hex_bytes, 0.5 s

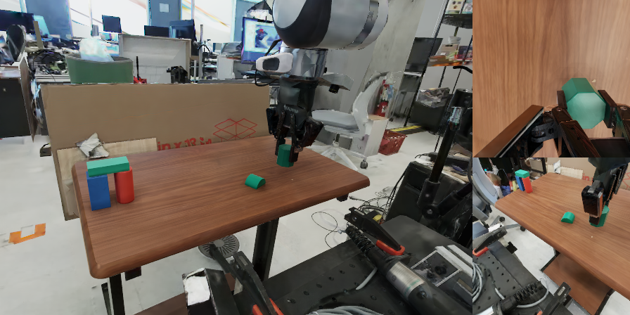R 130 221 554, 1 100 0, 60 0 -80, 38. Camera 275, 3 40 92, 100 -8 0

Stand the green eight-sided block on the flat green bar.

7FF80A7FF800800800FF6
